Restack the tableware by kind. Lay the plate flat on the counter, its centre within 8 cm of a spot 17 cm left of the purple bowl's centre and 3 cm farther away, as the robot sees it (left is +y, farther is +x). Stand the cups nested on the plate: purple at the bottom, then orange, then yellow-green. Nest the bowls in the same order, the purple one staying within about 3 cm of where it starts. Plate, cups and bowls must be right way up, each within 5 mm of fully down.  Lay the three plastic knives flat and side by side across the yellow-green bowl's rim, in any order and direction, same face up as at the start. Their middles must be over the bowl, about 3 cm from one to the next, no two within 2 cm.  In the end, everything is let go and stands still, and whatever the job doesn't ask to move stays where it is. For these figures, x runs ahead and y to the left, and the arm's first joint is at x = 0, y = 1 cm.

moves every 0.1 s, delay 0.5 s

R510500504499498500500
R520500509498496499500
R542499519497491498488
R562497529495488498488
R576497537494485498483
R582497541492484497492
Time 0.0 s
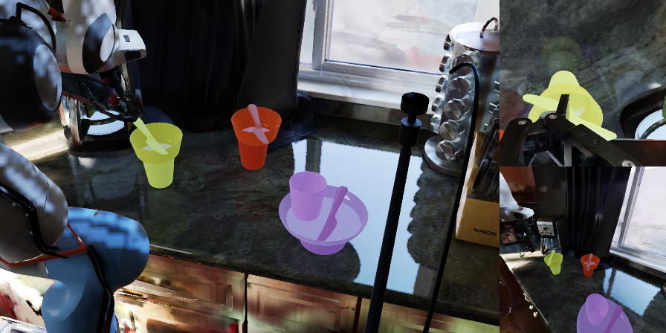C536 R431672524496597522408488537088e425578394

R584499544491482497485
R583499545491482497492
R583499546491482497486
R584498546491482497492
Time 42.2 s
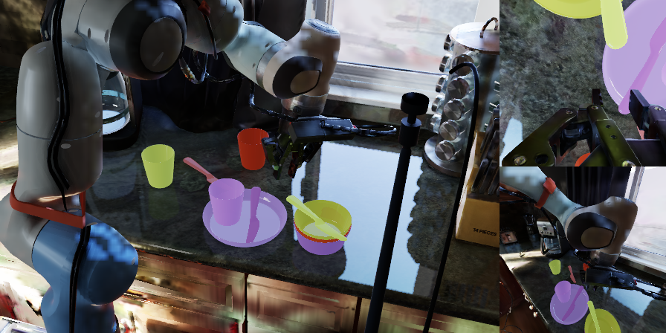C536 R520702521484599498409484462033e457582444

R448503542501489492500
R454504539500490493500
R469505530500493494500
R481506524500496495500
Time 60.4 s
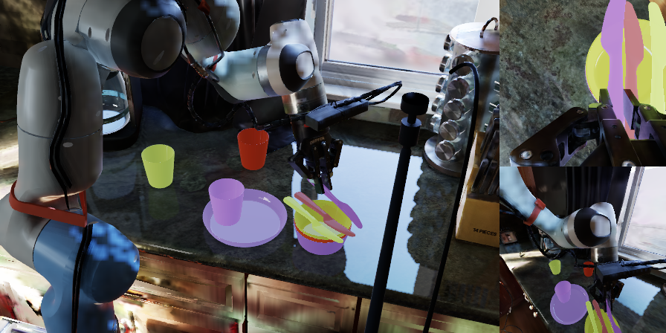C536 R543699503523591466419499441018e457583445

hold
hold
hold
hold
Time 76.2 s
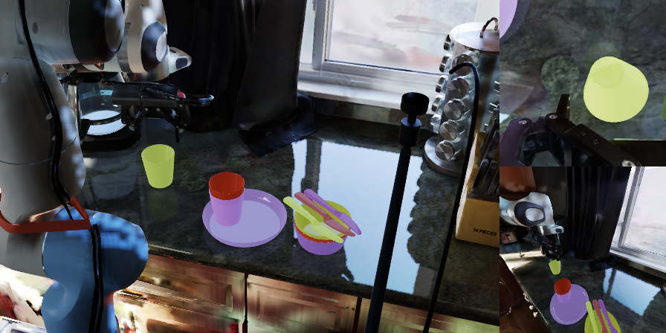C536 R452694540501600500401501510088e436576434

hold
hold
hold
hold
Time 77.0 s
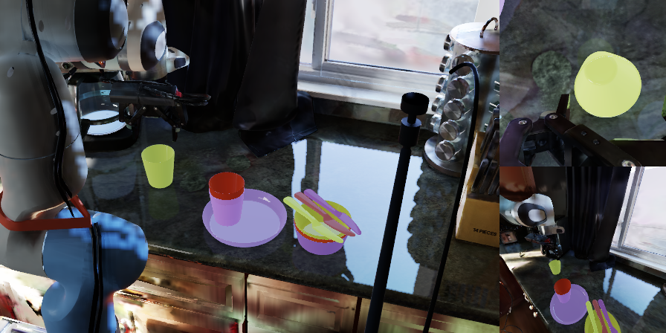C536 R450695542500600499401500511088e437576436

R500515500
R500524500
R501532501501498499500
R501531501
R502528500
R503522499
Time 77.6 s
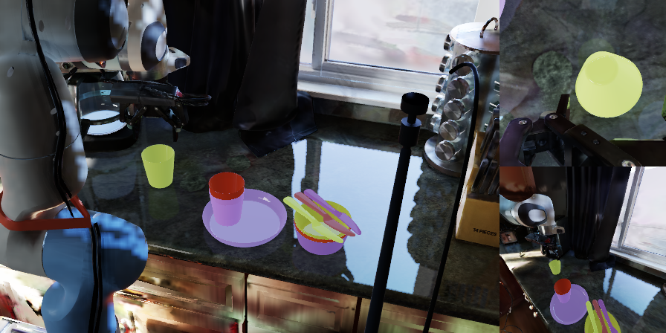C536 R450695542499600499401500511088e437577437

R504517499502499498500
R504511499502499498500
R504507498502499498500
R504504498502498498500
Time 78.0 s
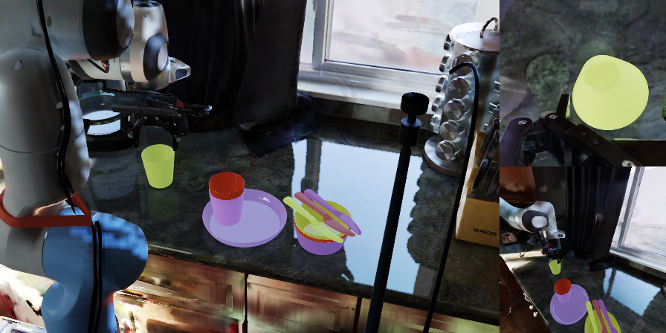C536 R450703543498600498401499511088e438578441

R503503498503498498500
R503503498503498498500
R503503498502498498500
R503503497501499498500
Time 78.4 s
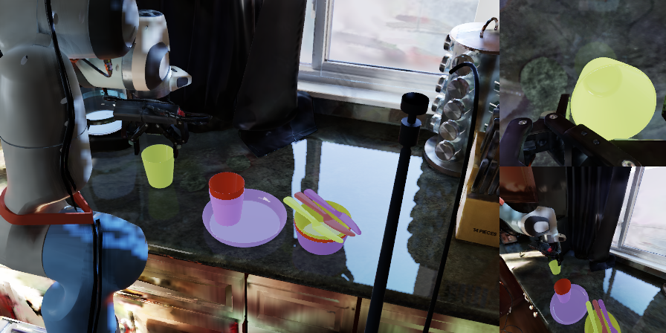C536 R450707543498600497401498511088e439579444

R503501497
R502499498
R501498499
R501497499
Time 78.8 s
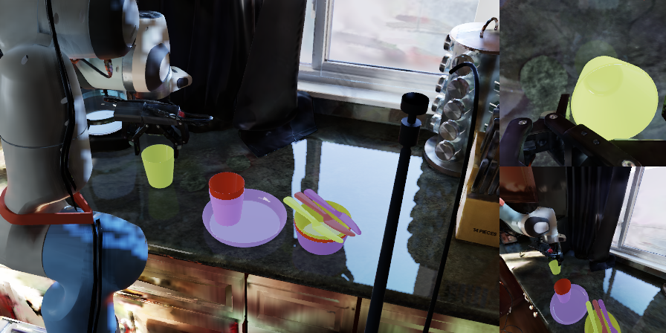C536 R450707543498600499401498511088e439579444

R501497499
R500498499
hold
hold
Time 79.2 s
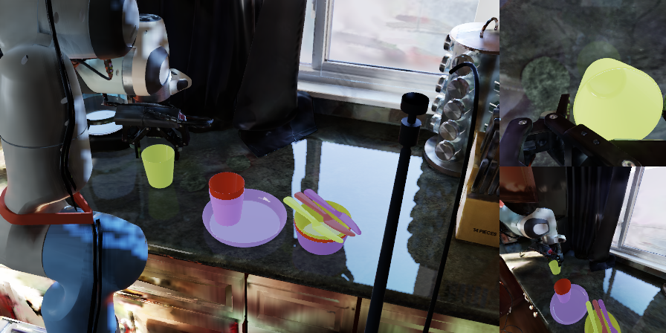C536 R450708543499600499400499510088e439579444

hold
hold
R500501500500500500460
R500500500500500500460
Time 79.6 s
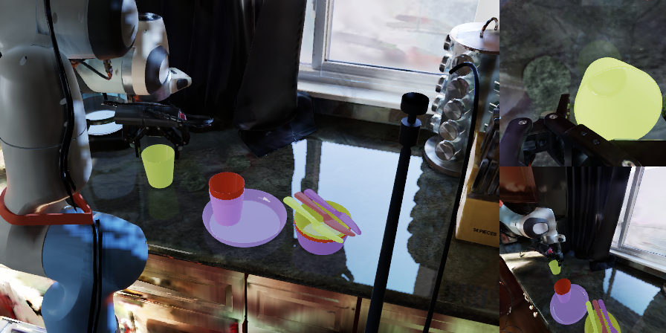C536 R450708543500600500400500510088e439579443

R500500500500500500460
R500500500500500500460
R502491498500500500460
R504482496500500500460
R517467485
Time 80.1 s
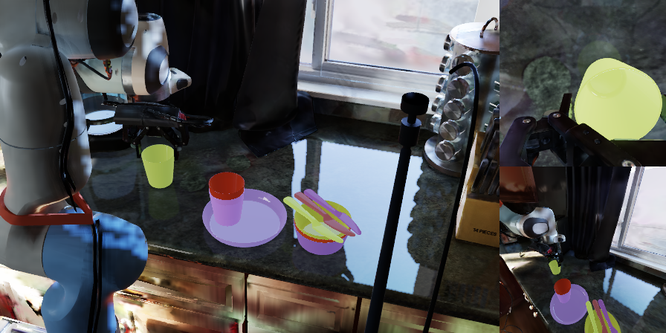C536 R450708542500600500400500510080e439578443

R529455474
R539446464
R544442457
R544442454
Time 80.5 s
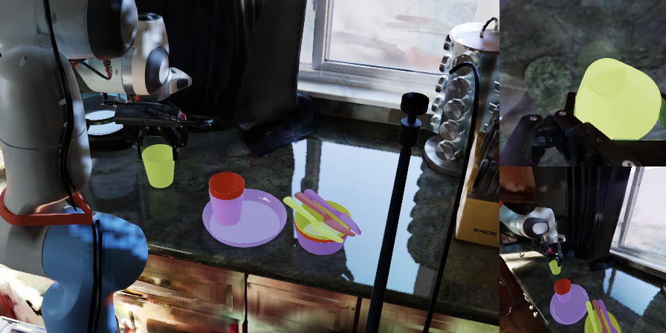C536 R451707542500600500400500510077e438578442

R542444453501498502490
R544452451501497503490
R546460450501497503490
R546473452500497502490
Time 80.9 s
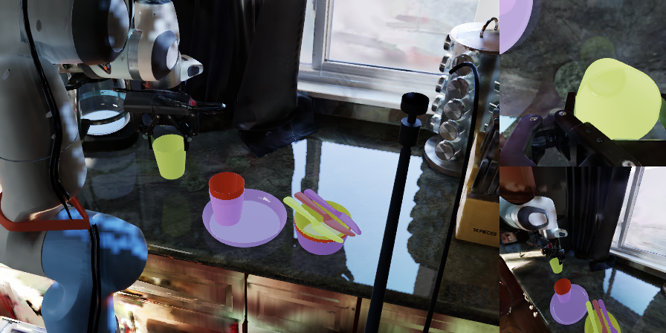C536 R460696537502600499401502512077e437576433

R545483454500497502490
R533502466500496501490
R522518477500496501490
R509531488500496501490
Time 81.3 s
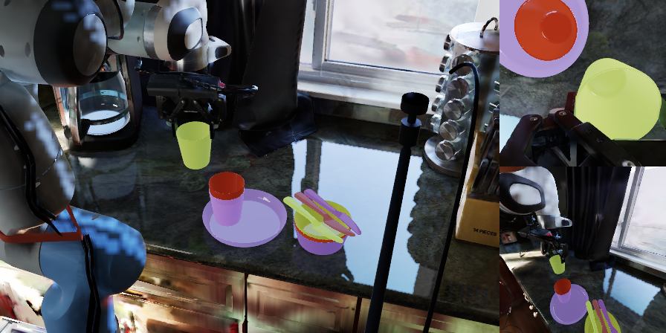C536 R476679523502600499401502513077e434574418

R504539498500496500490
R502542502500497500490
R503544504500497500490
R504538505500497500490
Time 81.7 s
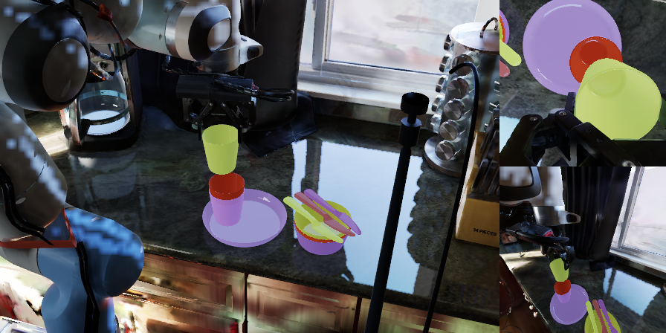C536 R490675510500600500401500513077e432575410

R504532506501497500490
R505524506501497500490
R505520505501497500490
R504513505
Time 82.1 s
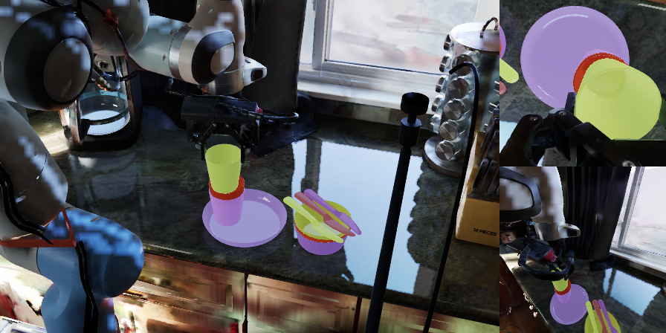C536 R490685507500600499401500513077e433574411

R504508505
R504504505
R504502505
R504502505
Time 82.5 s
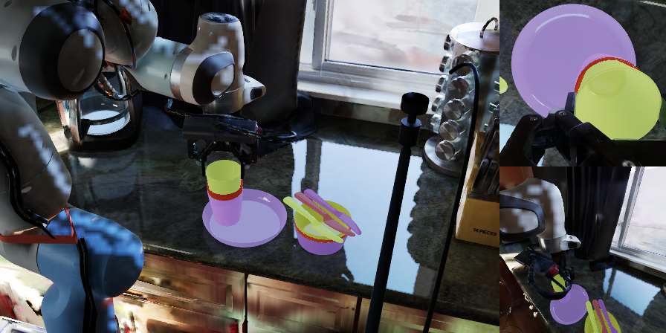C536 R490694507500600499401500512077e435574415

R504502504
R503502503
R502501503
R501499503
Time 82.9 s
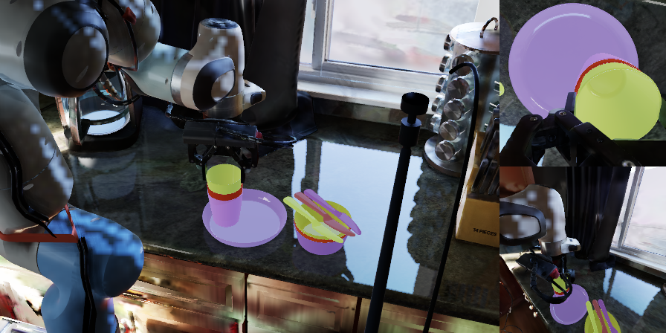C536 R490697507500600499401500512077e436574417

R500498503
R500498503
R500498502
hold
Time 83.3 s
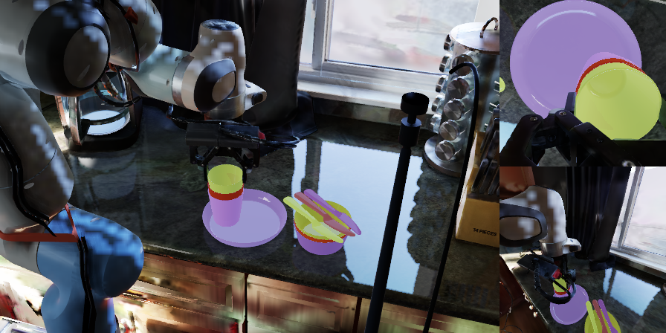C536 R491697507500600499400500510077e437574418

hold
hold
hold
hold
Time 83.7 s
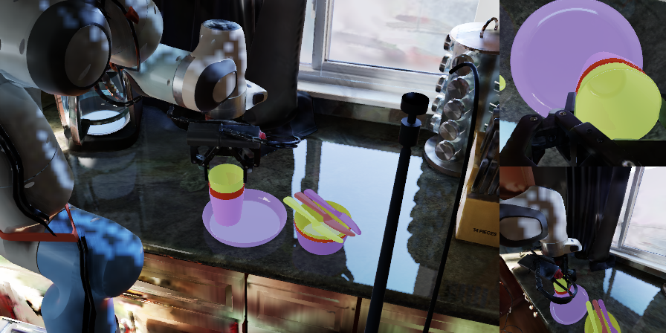C536 R491697508500600500400500510077e437574418

R499500499499500500514
R499500499499500500512
R499500499499500500512
R499499499499500500505
R499491499
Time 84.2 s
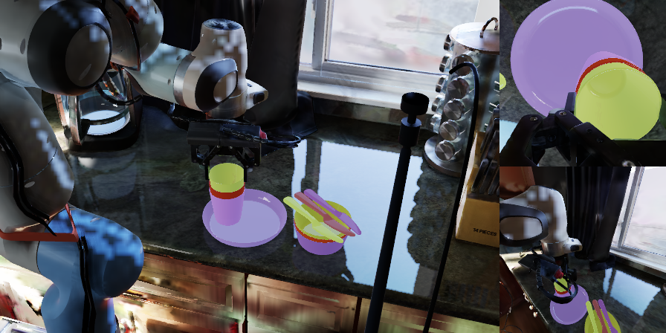C536 R492697508500600500400500510077e437574418

R499482499
R509466497
R518452493
R531442488
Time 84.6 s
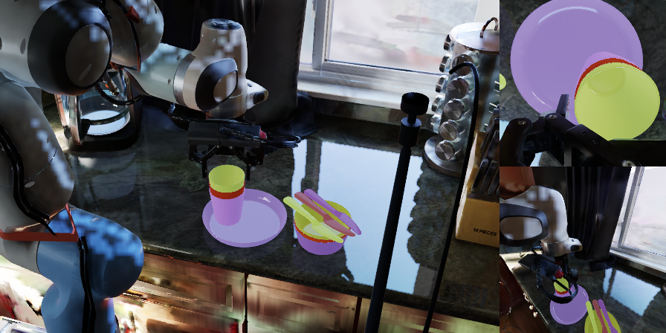C536 R492697508500600500400500510088e437574418

R540439483
R540445482
R537454483
R528467487
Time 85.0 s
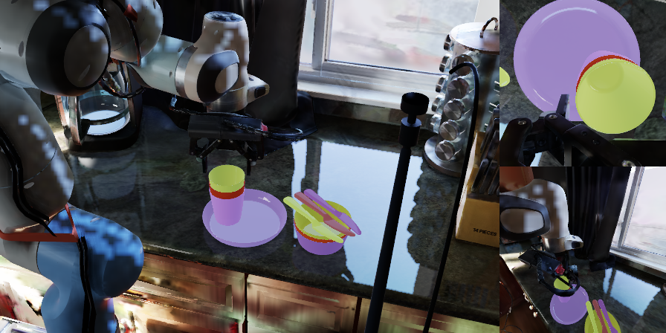C536 R492692508499600499400499510088e436574417

R521477490
R513487493
R508494494
R505498495
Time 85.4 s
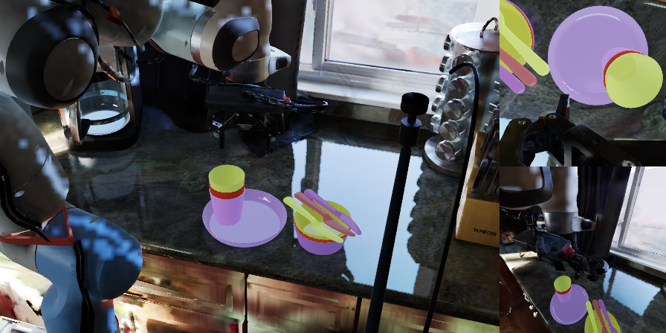C536 R503675505499600500401499510088e435574413

R504500495
R504500495
R505500496
R504500496
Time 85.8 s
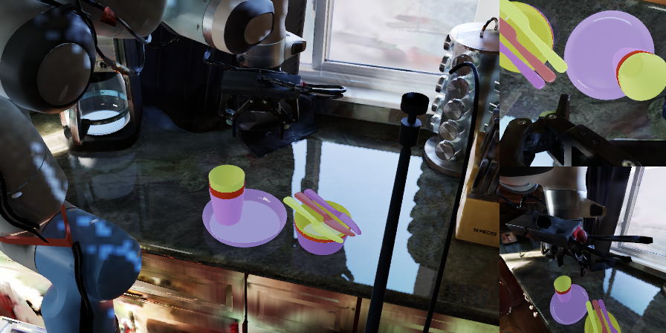C536 R508668503498600501401498510088e435574412

R502500498
hold
hold
R498500501
